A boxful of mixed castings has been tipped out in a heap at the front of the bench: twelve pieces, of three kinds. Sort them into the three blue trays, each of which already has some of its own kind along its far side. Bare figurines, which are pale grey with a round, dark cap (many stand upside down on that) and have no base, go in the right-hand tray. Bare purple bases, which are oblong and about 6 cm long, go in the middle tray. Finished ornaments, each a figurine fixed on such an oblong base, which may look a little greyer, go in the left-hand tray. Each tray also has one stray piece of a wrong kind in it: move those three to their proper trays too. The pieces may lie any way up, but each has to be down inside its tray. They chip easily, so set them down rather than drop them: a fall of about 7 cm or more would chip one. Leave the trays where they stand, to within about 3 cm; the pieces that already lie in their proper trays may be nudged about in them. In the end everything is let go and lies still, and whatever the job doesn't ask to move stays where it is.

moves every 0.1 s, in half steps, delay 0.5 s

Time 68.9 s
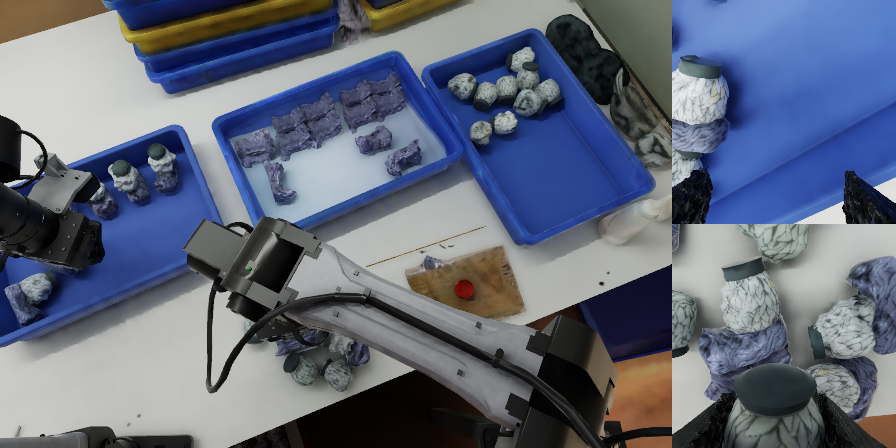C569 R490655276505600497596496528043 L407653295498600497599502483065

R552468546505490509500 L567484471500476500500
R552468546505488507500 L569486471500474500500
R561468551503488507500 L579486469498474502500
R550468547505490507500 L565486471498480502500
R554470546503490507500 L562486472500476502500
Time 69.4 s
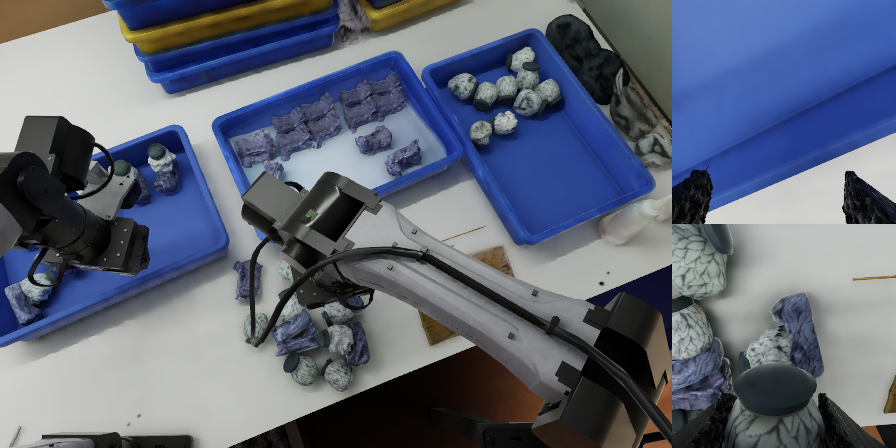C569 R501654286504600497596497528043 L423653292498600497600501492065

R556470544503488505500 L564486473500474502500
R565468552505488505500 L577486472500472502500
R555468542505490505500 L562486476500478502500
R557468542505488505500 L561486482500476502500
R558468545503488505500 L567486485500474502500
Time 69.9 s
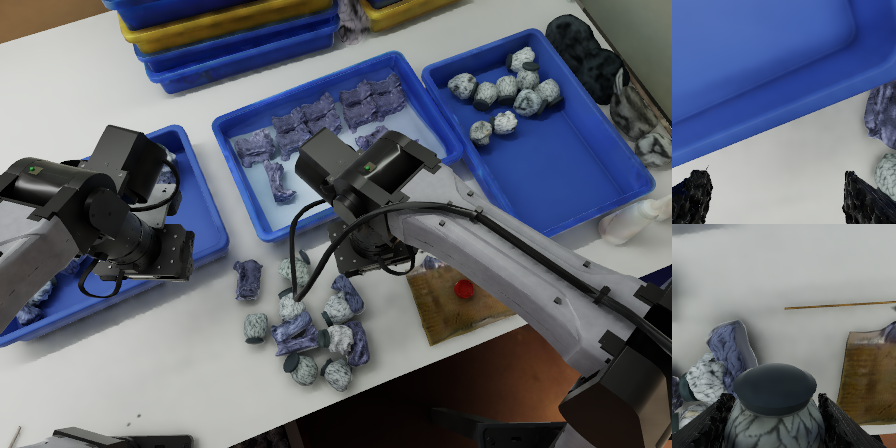C569 R512653295503600497596498529043 L437653289499600497600501504065

R565468552503488505500 L581486485500472502500
R557468542503490505500 L565488485500478502500
R543468536503488505500 L562490487500476502500
R530466529505488505500 L560492488500476502500
R526466528503488505500 L564492489500478502500
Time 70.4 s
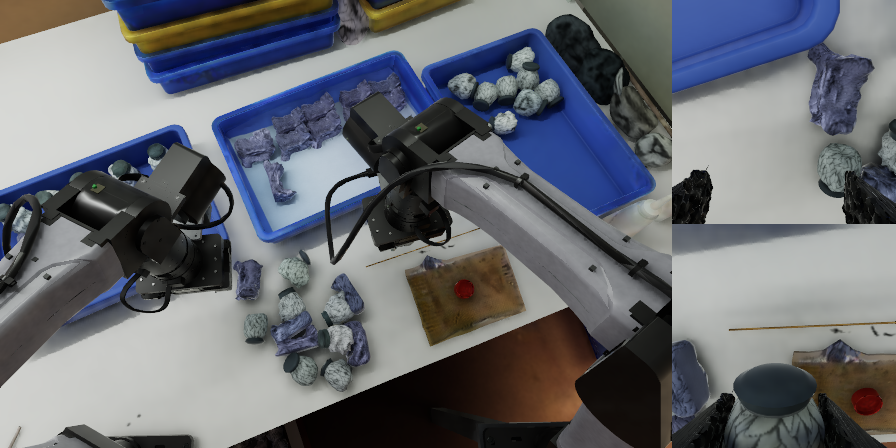C569 R523652304503600497595499532043 L452652284499600497599501516065

R525468526504490503500 L561492486500482502500
R523470523504494503500 L544490492502484502500
R514476512500494502500 L533492495502486502500
R509480505500494502500 L529492496502488502500
R506480503 L527494498502490502500
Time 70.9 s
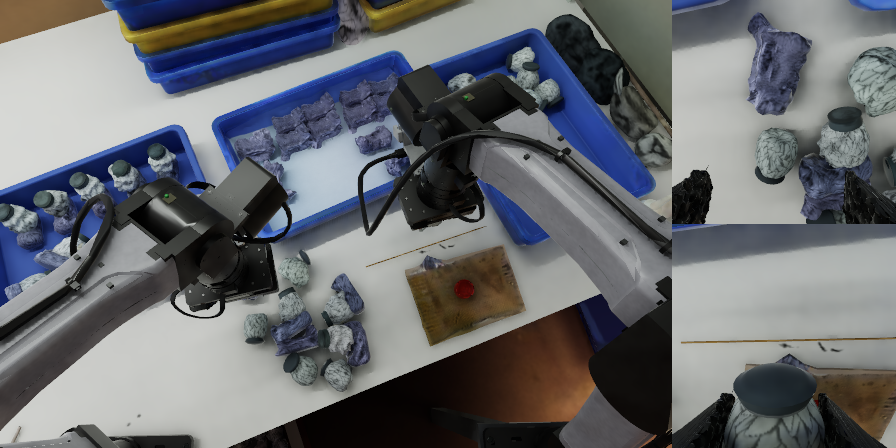C569 R532652311502600498594499533043 L466653281500600496597501526065

R506480503 L525494497502492502500
R506480503 L522494499502494502500
R506480503 L522492499
R504482503 L524492499502496500500
R502488500 L522492499
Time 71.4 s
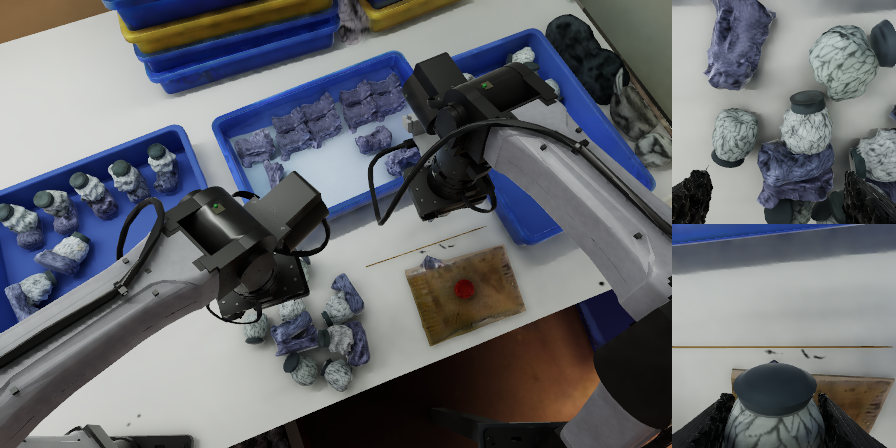C569 R534650313501600499594499535043 L474654279500600496594502534065

R499494496 L516492500
R499498496 L512492502
L510490503
L510490503
L510490503
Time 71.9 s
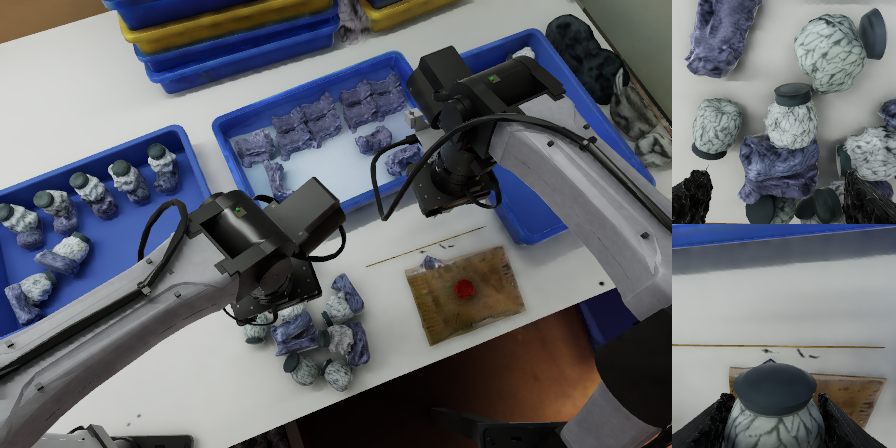C569 R535648314501600500593500536043 L477654278499600495593503537065

L510490503
L508492503
L502496500
hold
L494500497
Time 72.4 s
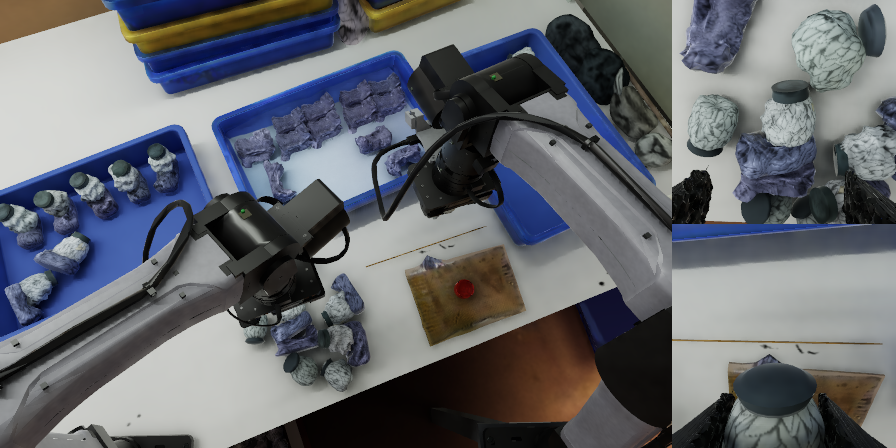C569 R535648314501600499593499536043 L478654278499600495592502538065

L494500497
L496500497
L496500497
L496500497
hold
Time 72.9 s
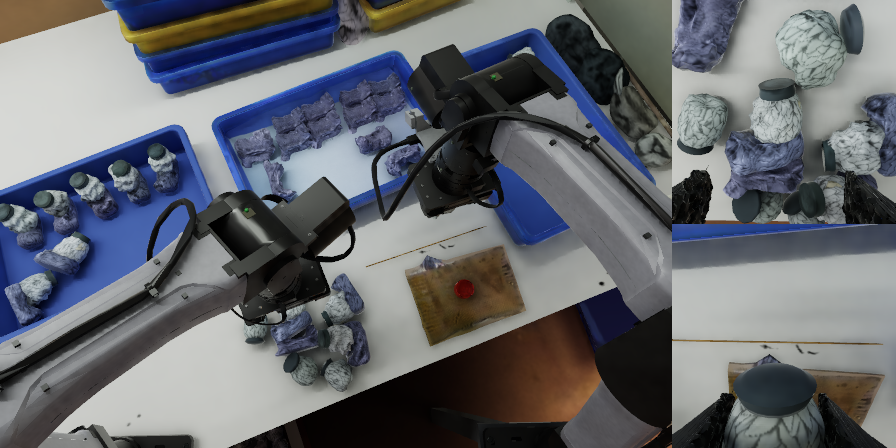C569 R535648314501600499593499536043 L479654279500600496593501537065

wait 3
R520500519 L500526500502500500494
R543502536500498500500 L500552500502500500494
R563504551 L500570498
R575512553496496497500 L504578503
R574522547491492495500 L509576509
R555524528489490494500 L510558514507500495500
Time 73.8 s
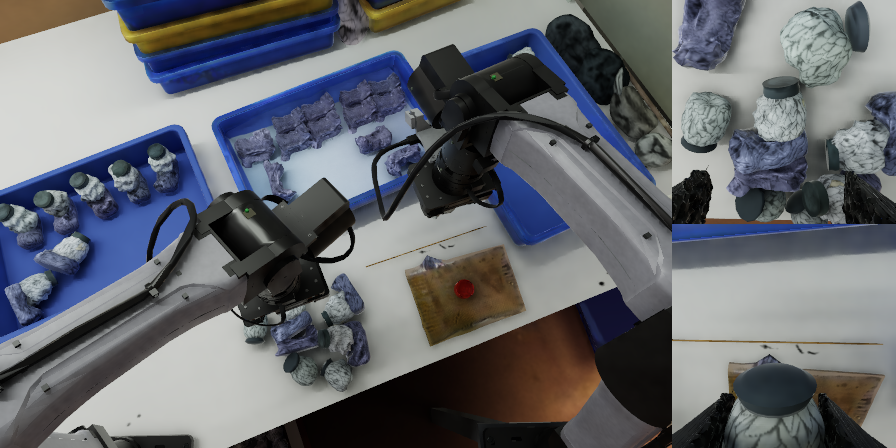C569 R535648314501600499593500536043 L479654278500600496593502537063

R552524530490488497500 L510546514507500495500
R558522530490488497500 L509538511507500495500
R569520542490490497500 L505540509507500497500
R558522530490492497500 L501536506
R557524528488492496500 L501536506
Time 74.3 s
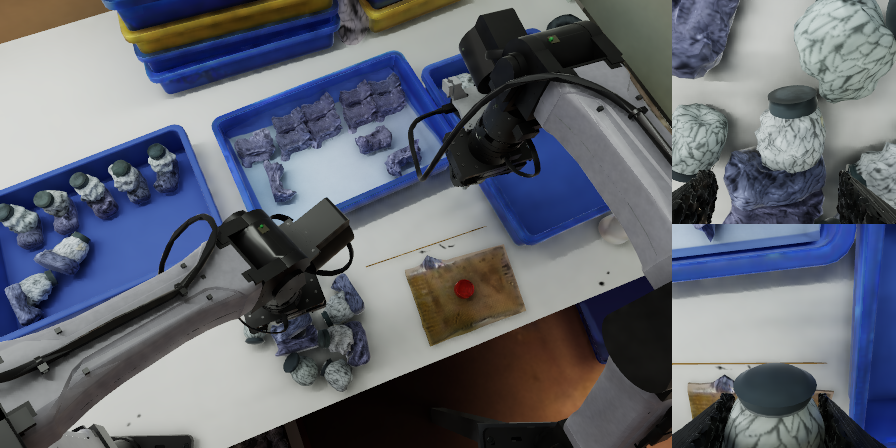C569 R549646326499600503594499534043 L478666276498600493593505537060

R559524527488490496500 L501536506
R565522540488490496500 L499540506
R559526527488492498500 L499536504
R558538520488492498500 L499526506504500499494
R556550518488492498500 L499516506504500499494
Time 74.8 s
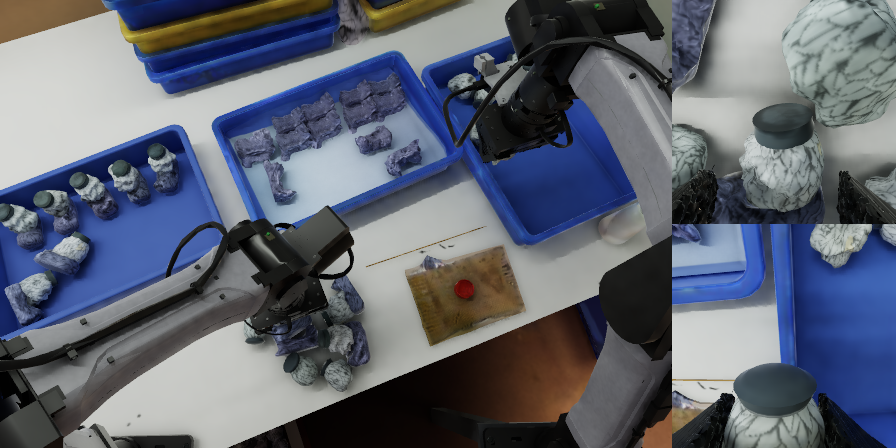C569 R560646335500600504593499536043 L479670277499600495593503537060

R560556531490490499500 L499514506504500499489
R547550525492492499500 L497514504504500501489
R531570508488492498500 L497514504504500501489
R513588496486492498500 L497510504502500500489
R506610499486492498500 L497508504502500500489
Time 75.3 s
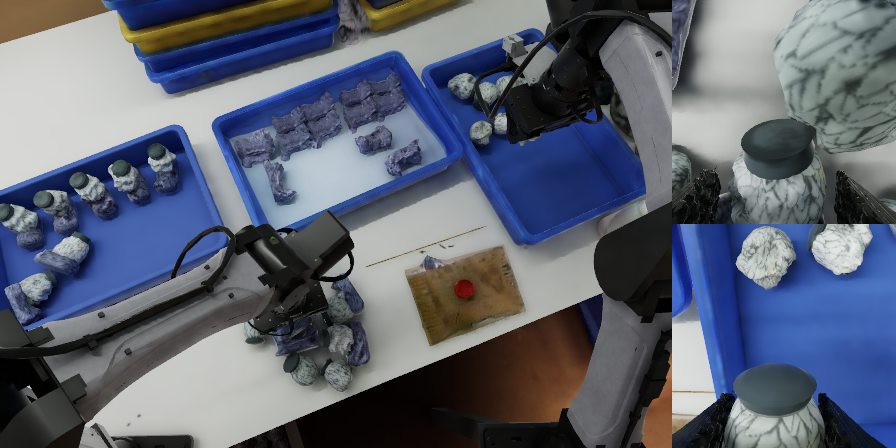C569 R572647344500600505592498539043 L479674278499600495593502537055

R506594503490494499500 L498508502502500500494
R503592508496494499500 L498508502502500500494
R501600508 L496508501502500502494
R499600504 L494508501502500502504
R499584506 L496508501
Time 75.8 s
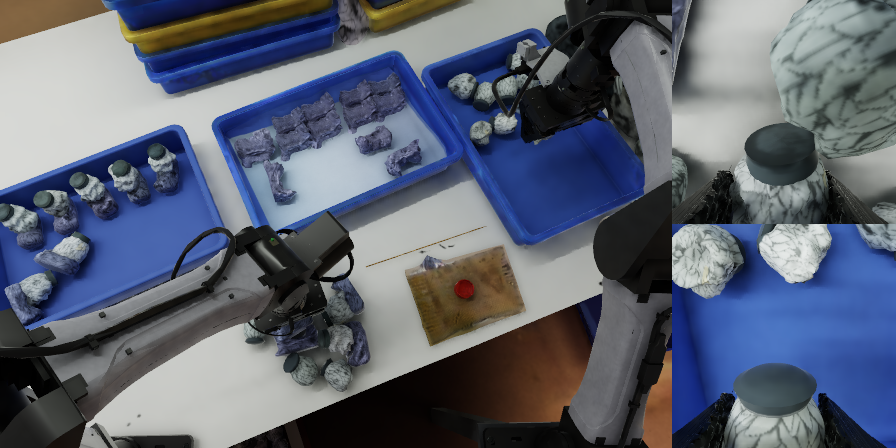C569 R579657347500600500591500540043 L479674278500600495593502537044

R501558510 L493482503
R499546504 L493458505
R498538500498498500516 L494430511
R499538494496498499516 L494400513
R499538492494498499511 L496404512
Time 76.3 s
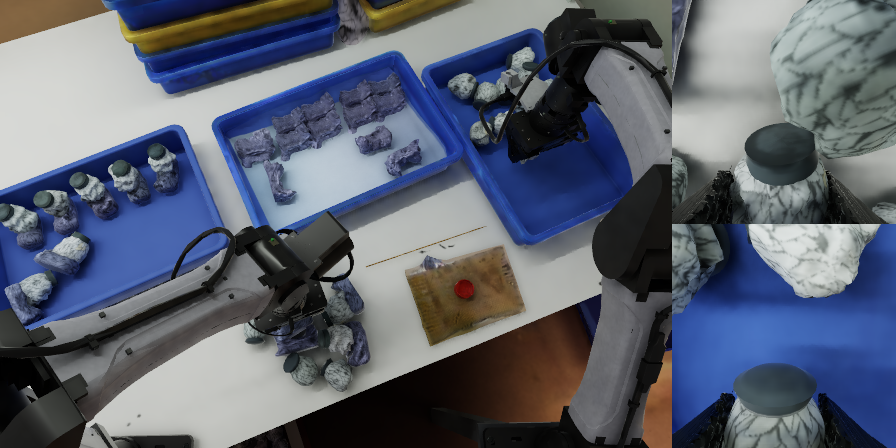C569 R579669347501600499591500542043 L479674278500600495593502537044

R499534492494498499500 L487396506502506498500
R499526494 L475390503500512500500
R499524494 L469376504500516500500
R499518494 L475396505500514498500
R501494496 L450418511500514500500
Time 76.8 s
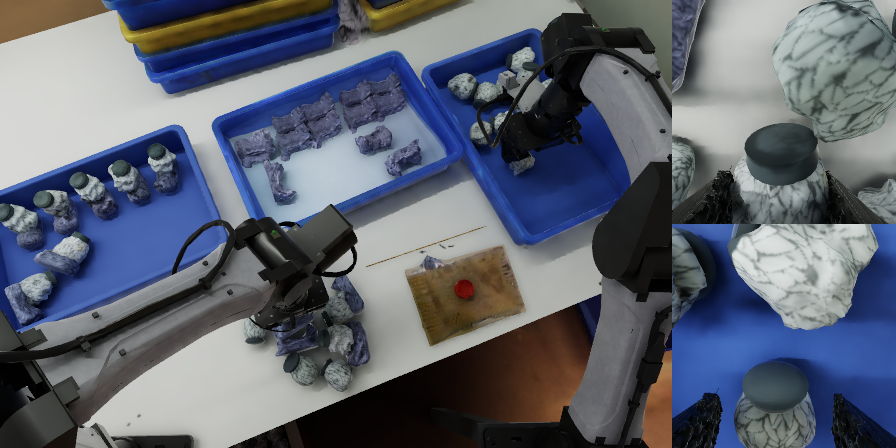C569 R579672348501600501591499542057 L481668279499600496593502537044

R500468498498502500500 L427440518498516502500
R502448500 L411444530498518502500
R500450498 L434444523500518498500
R499434492498506502500 L438448522503522496500
R496420483496508501500 L436452527505524497500
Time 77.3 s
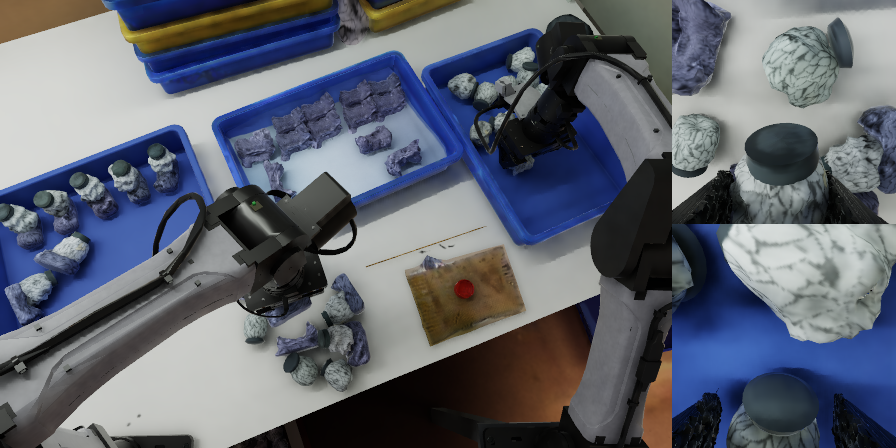C569 R579675348501600499590500543057 L479655282500600497595501532044

R494398485497508504500 L424456536505524495500
R494414485495508503500 L433458529505518497500
R475436462492510503505 L436460527505522497500
R454458443487510504505 L436460527505524497500
R441458431487512504500 L425460534505526497500
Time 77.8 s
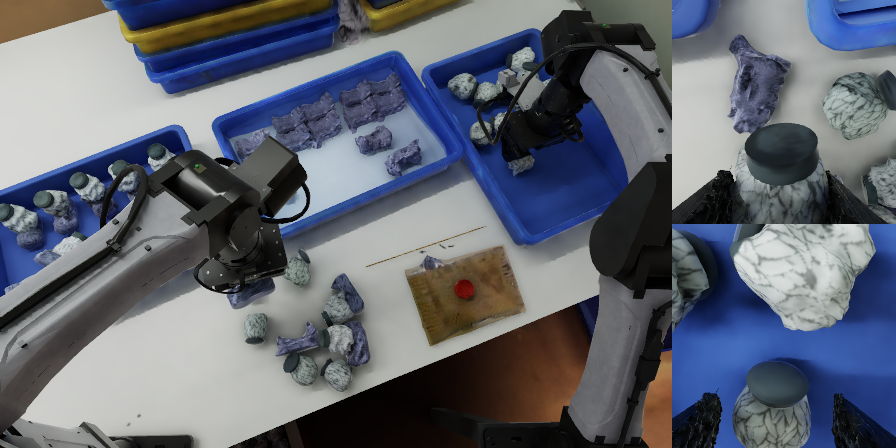C569 R579667349501600501591499543057 L465653289497600494597504525044

R443440447497510504500 L437460530505520497500
R438420455507512505500 L439460530505522497500
R436424451511514506500 L439464532503524496500
R427438445511514506500 L428468538503526496500
R438448465513512506500 L439474530500520498500
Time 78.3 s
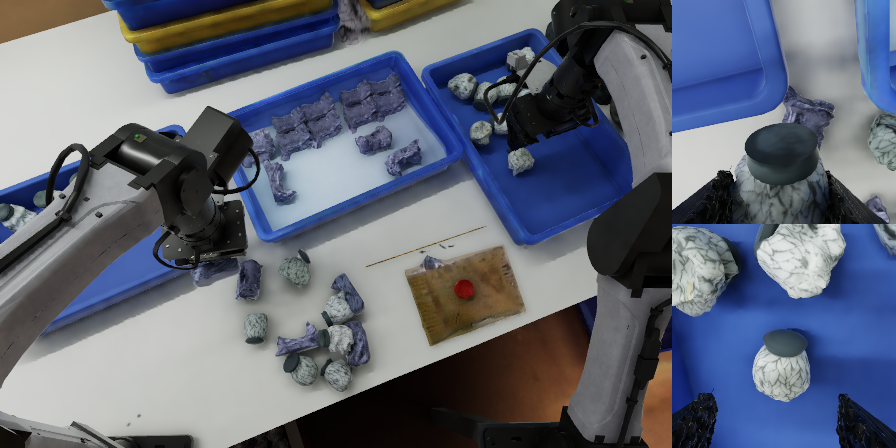C569 R577661347500600498592500540062 L453653296497600494598504519044

R433452474515512506500 L453480522498520498500
R433454472515514506500 L463480517498520500500
R427454459513516506500 L461478521498518498500
R441450472515514506500 L465478517498514498500
R435448473515514508500 L477480507498510498500
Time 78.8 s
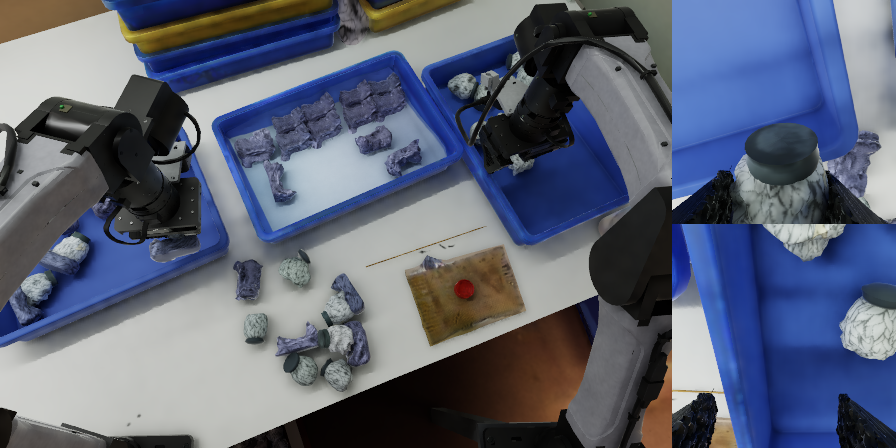C569 R563658334500600493593502538062 L437650305498600497599502511044

R434450468515516508500 L492480499498508498500
R425454457513516508500 L499480496498506498500
R440454467513514508500 L499480496
R436454469513514510500 L499480496
R436456467513516510500 L498482498
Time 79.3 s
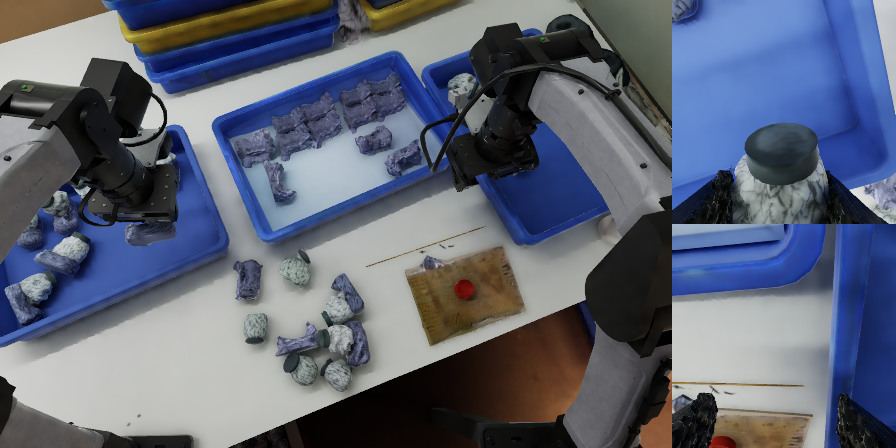C569 R552658328500600494594502535062 L431650309498600497600502504044

R430458456511516510500 L498488498
R442456466511514508500 L498492498
R436454465513514510500 L500496498
R436456465513516510500
R428456455511518510500
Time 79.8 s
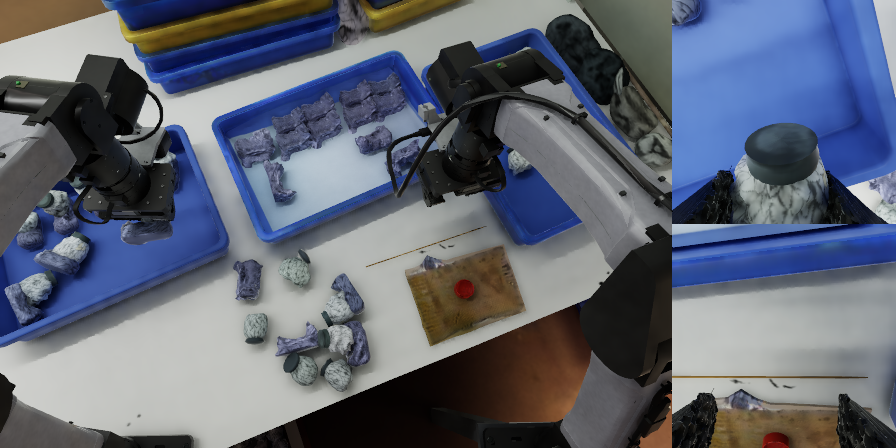C569 R539657320499600495595502531062 L431649309498600496600502500044

R442456466511514510500
R441456463511514510500
R439458461509516509500
R430458456509518509500
R442458466509514509500
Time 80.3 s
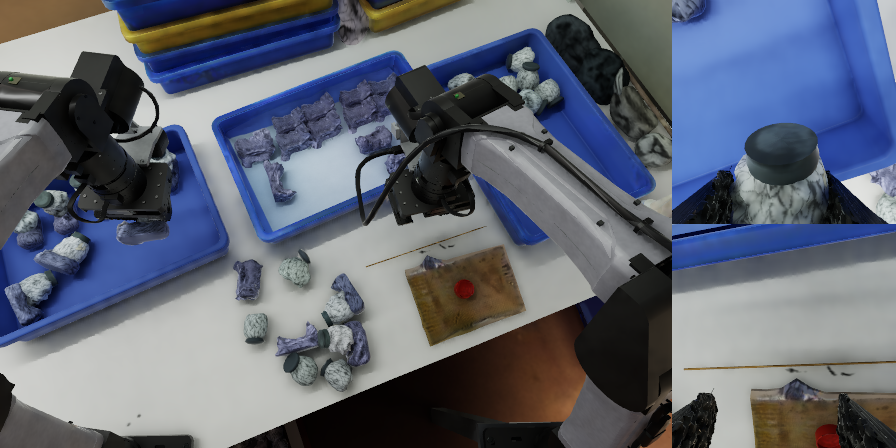C569 R527657312499600497596502528062 L430648308498600495600502500044

R441458463509514511500
R438458465510516512500
R429458460510518512500
R440458467509514511500
R438458467509514511500
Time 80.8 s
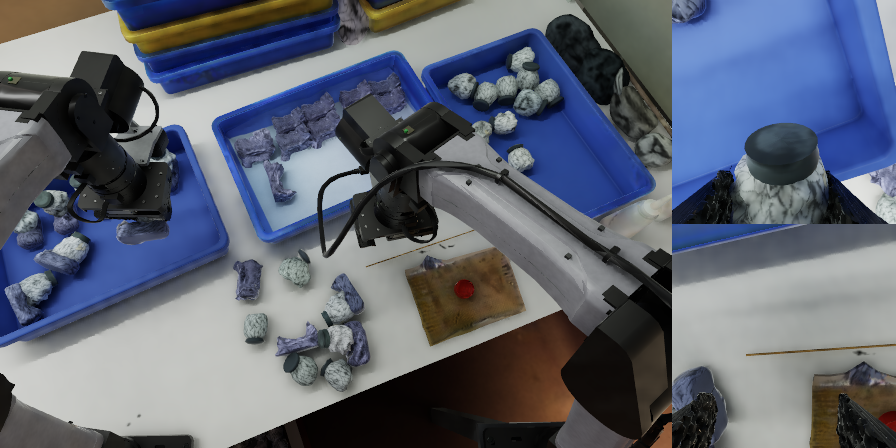C569 R514657303498600497597503525062 L430648308498600496600502500044

R433456470509516511500
R422458467509518511500
R435464475509514509500
R436476469505514507500
R438482467501516504500
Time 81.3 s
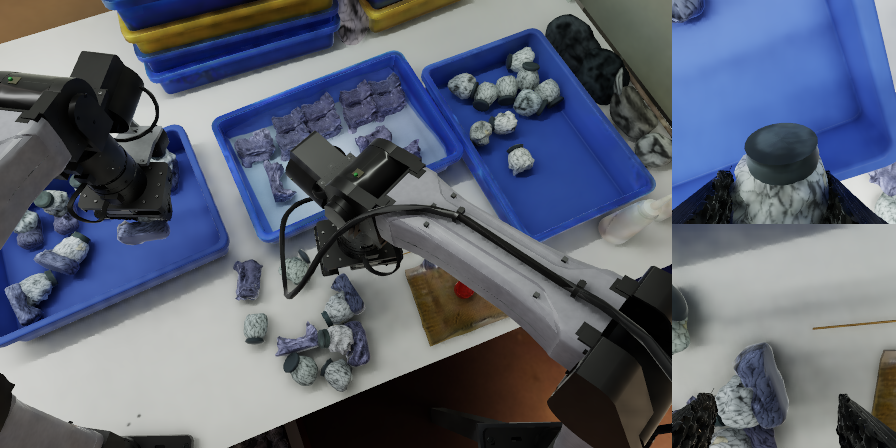C569 R504657295497600498597503523062 L430648308498600495600502500044

R426480463503518505500
R446478468503514505500
R449482462502514502500
R454484467502516500500
R450486471502516500500
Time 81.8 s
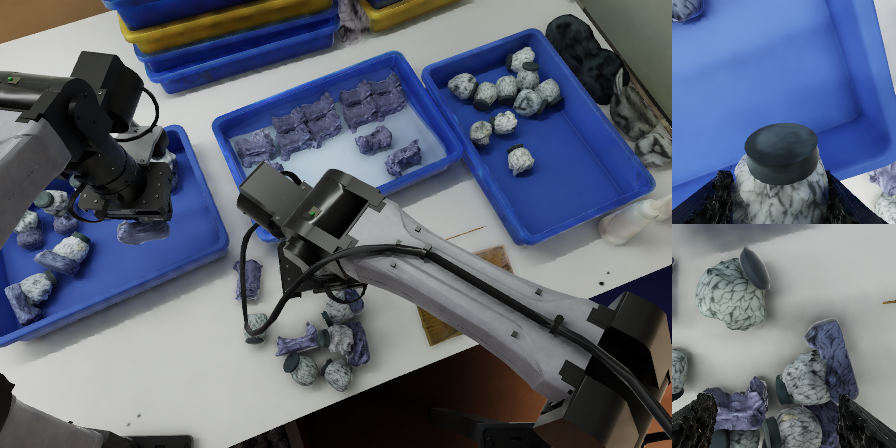C569 R490654287492600501598507518062 L430648308498600495600502500044

R460488470502514500500
R473484474502512498500
R482484483504512499500
R483484490504512499500
R487488492504510499500
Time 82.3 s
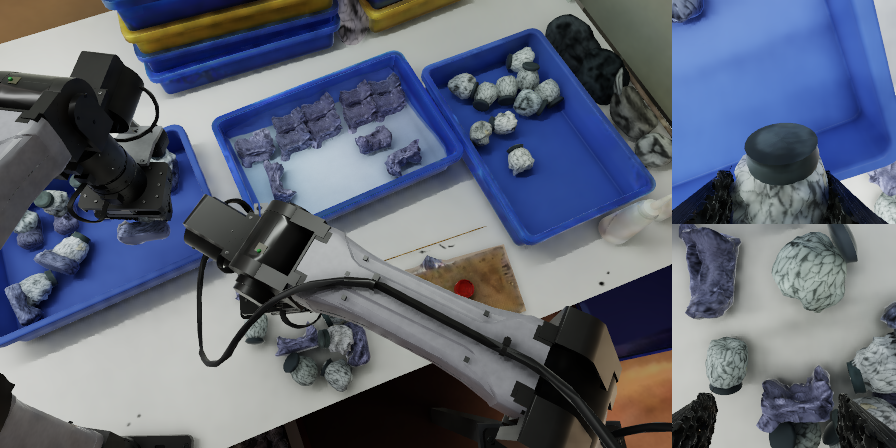C569 R477654280489599501598510514062 L430648308498600495600502500044

R489488492504508499500
R491486495504508499500
R488484496506508499500
R486484496506508499500
R491486495504506499500
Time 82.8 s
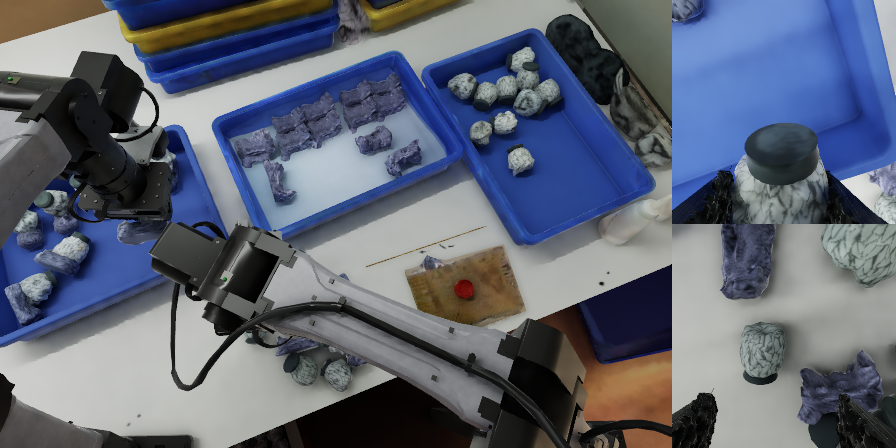C569 R471656275489599501599511511062 L430648308498600495600502500044

R496484497504506499500
R502482502504506499500
R504480503504506499500
R504480503504506499500
R504480503504504499500
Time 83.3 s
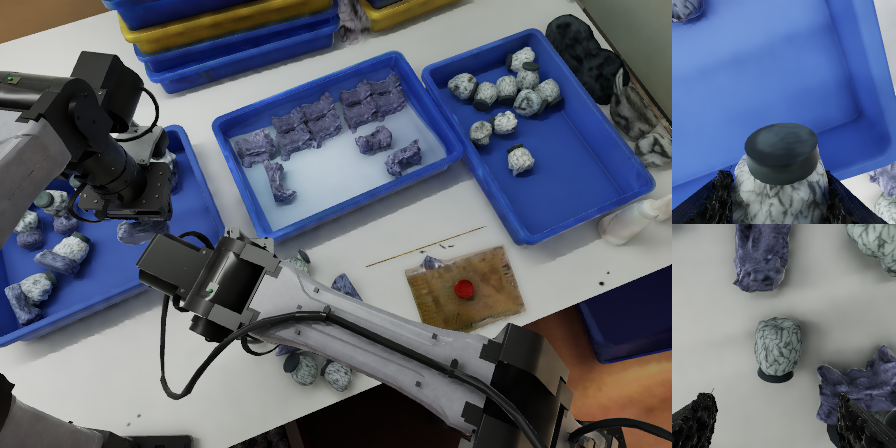C569 R468657273489599501599511510062 L430648308498600496600502500044

R504480503504504499500
R504484503504504499500
R504490503
R504494501
R502494500
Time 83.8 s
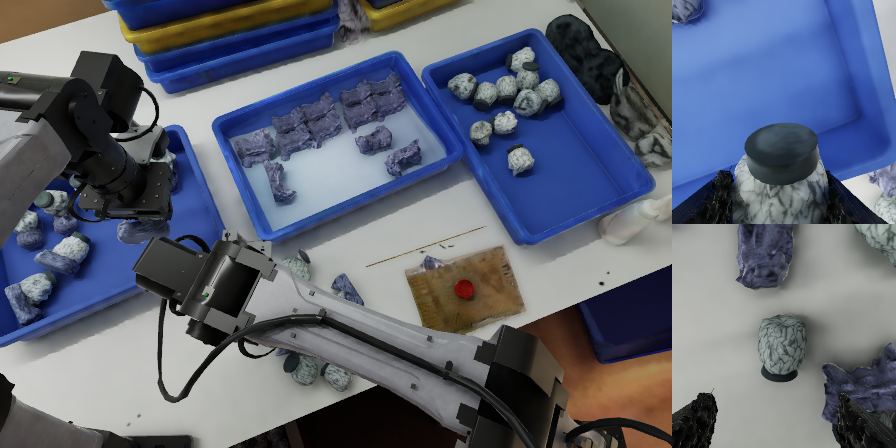C569 R468657273489599501599511509062 L430648308498600496600502500044

R500496500
hold
hold
hold
hold
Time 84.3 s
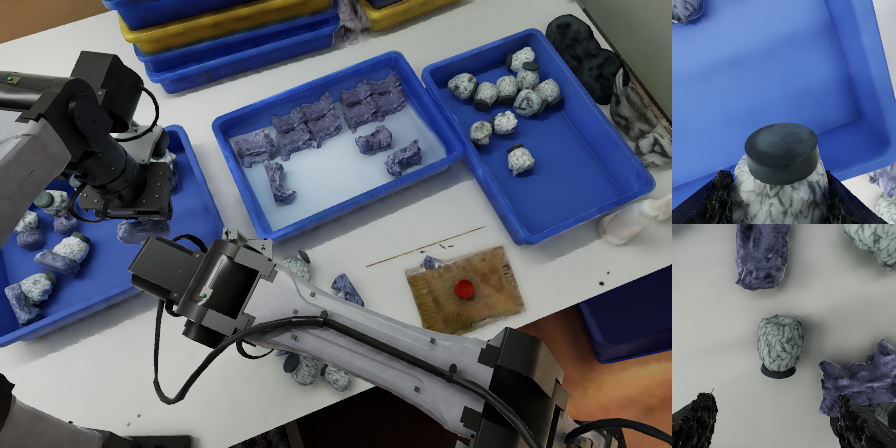C569 R469655273490599503599510507062 L430648308498600496600502500044

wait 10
R494522501497500492500 L479500489500494500500
R490548501494500483500 L456500480500488500500
R492572501493500481500 L432502468500478500500
R507600495489500474500 L418510454498474502500
R519598493491500475500 L422516453496474501500
R515580494494500483500 L433540458494476501500
R513564496496500487500 L440560465494476499500
R510558497497500492500 L448570468494476499500
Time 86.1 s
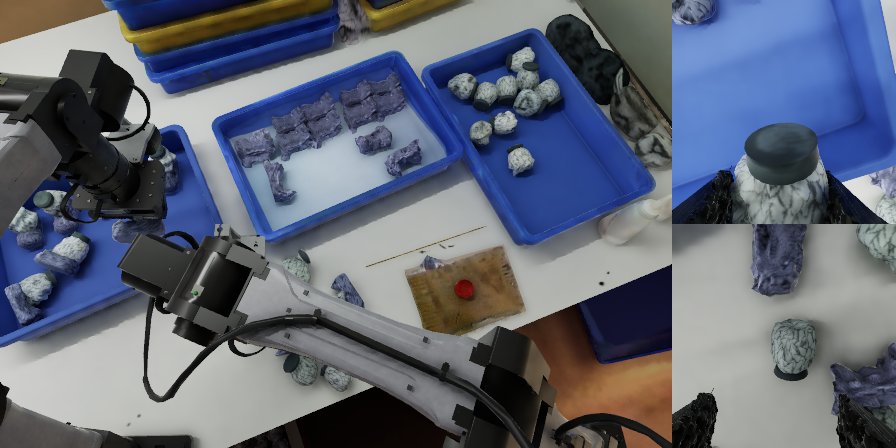C569 R465657274490599503599510508062 L425646307499600498600501506044

R508564499497500492500 L467582479496476499500
R510572497497500492500 L483588492500474500500
R508568497497500493500 L494584499502476500500
R508558497497500493494 L496582501502482500500
R506546499499500494494 L496582501500488502500
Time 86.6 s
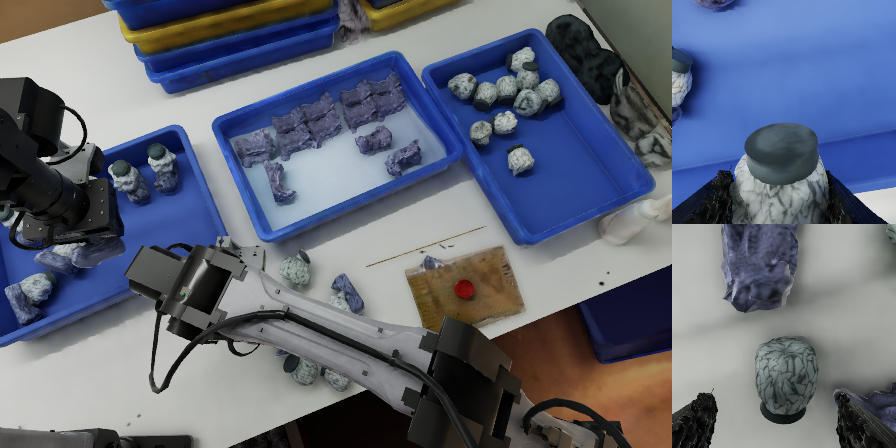C569 R466666273497600500600503508062 L412650300499600497597502522044

R506540499499500494489 L496578497496492501500
R510540497497500492489 L495574493494494501500
R510538497497500492489 L495558491492496501500
R512538498497500492489 L496544487492496501500
R512534498497500492489 L496536483490498501516
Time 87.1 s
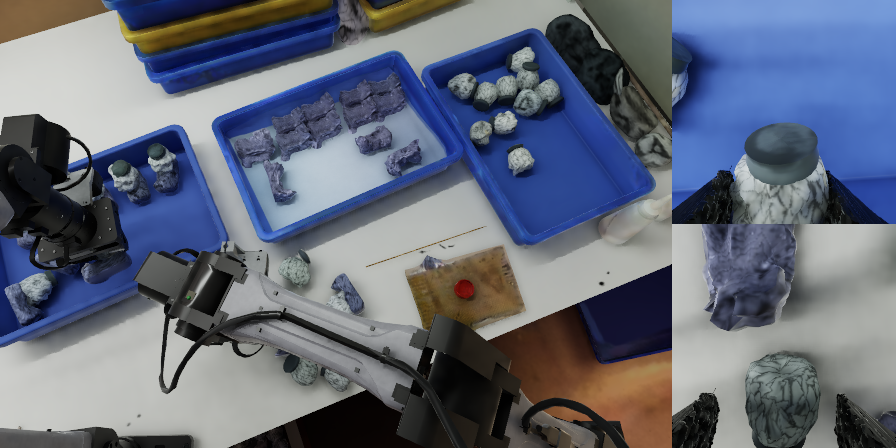C569 R466671273498600500600502508058 L410663299500600498594501534044

R508522497499500494489 L497536479488498500516
R506490499499500496489 L497536475488498500511
R506466499499500496494 L497536475486498500500
R506434499499500496494 L497506477488498500500
R506406499498500498494 L496470485492498501500
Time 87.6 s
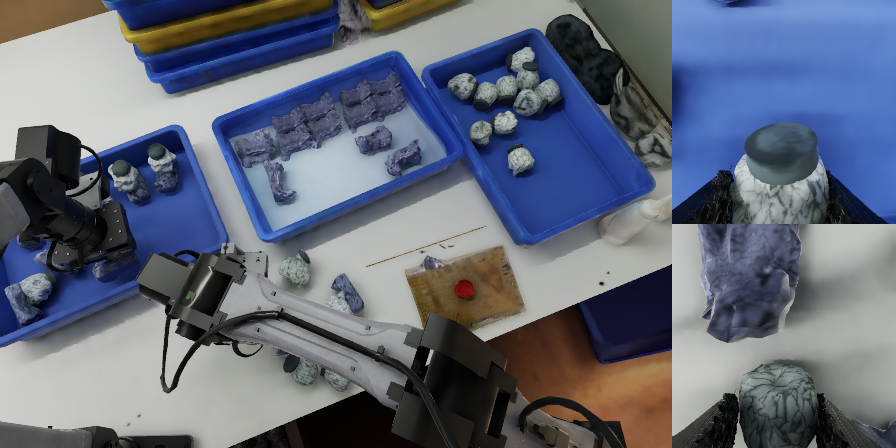C569 R466674273499600499600501508039 L410668301499600501593500536046

R525378506500498498504 L497418490496496501500
R551368513499494496500 L497376492
R584398522497494493500 L518372488500496502527
R598414532499492496500 L538386475498498500527
R607424541500492500500 L555410457492498499515
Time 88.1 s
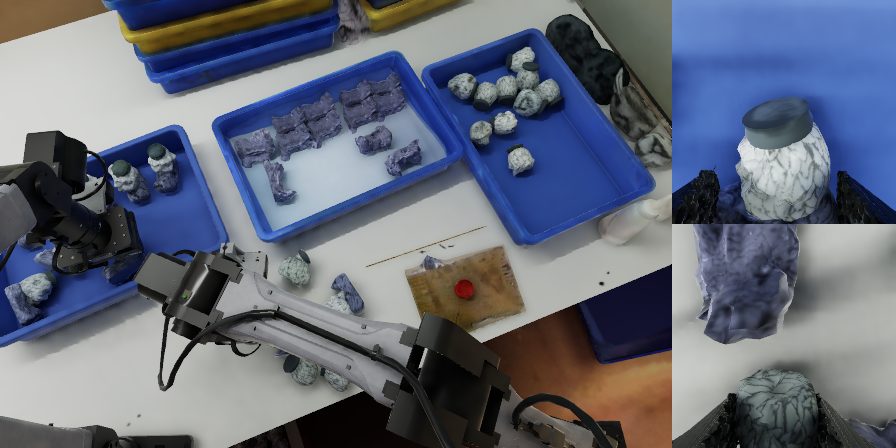C569 R466672273500600499600500508037 L410671299500600498593501536058

R572426534503494508500 L546440460490498501500
R558432534506492513500 L556456463494496499500
R555440536508490515500 L565466467
R569444540506488513500 L581468467
R549442537508490515500 L563474470
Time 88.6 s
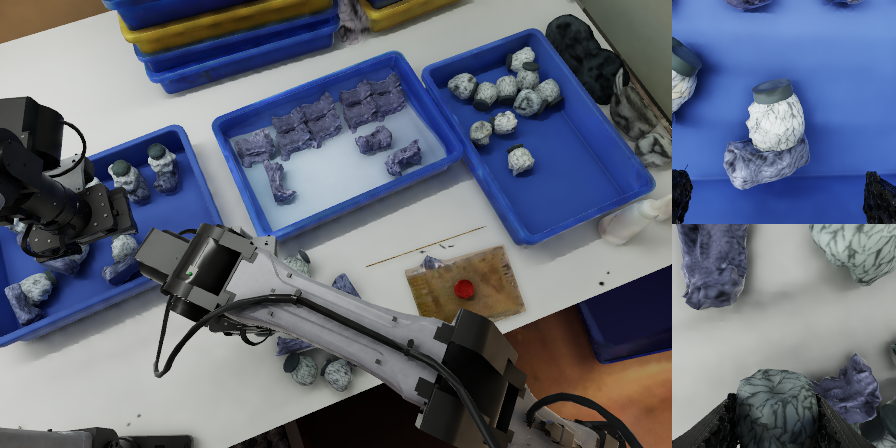C569 R475661276505600496599495510037 L412655301500600499592501538085

R550440543510492518500 L559480466500494500500
R557444542510490516500 L564484463498492502500
R571446542508490513500 L577486458498492502500
R553446538508492513500 L559484466
R553446540510490514500 L553484465498492500500
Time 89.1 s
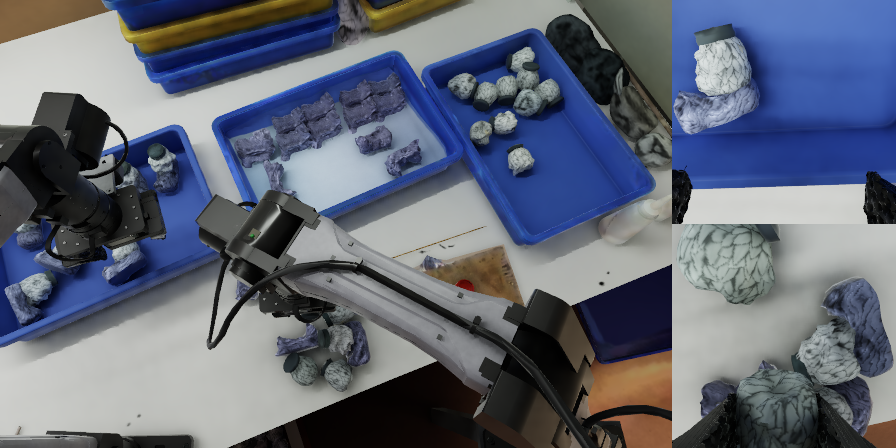C569 R492658282508600494599493513037 L427650297500600497593501536085

R557448538510488514500 L557484466498492500500
R573448541508488513500 L572484462498494502500
R556448534510492514500 L559484466
R557448536510490514500 L555484471498492502500
R560452535510488512500 L558484474498490502500
